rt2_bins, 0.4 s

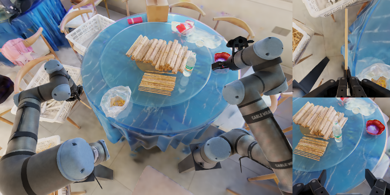R 370 -450 417, 47 2 -88, -2 -100 -3, 88. L 387 385 200, 0 0 -100, 75 -66 0, 5. Camera -139 -17 1063, 50 -3 -87, -9 -100 -2

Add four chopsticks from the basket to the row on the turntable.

0 128 128 128 128 128 128 0 144 33 128 128 128 162 254
